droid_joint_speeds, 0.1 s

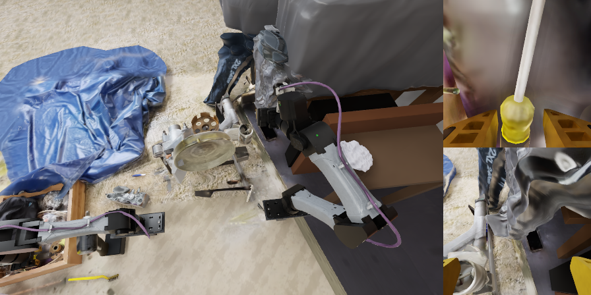R joints 23 53 66 -48 19 13, 272 -254 507, 84 0 -55, 0 -100 1, 93. L joints 97 164 125 -51 0 0, -57 810 46, -1 1 -100, 99 11 0, 35. Camera -173 -31 1107, 47 -3 -88, -11 -99 -2

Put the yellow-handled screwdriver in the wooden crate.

[0.00, 0.00, 0.00, 0.00, 0.00, 0.00, 0.00, -0.01, -0.01, -0.04, 0.03, 0.00, -0.01, 0.63]
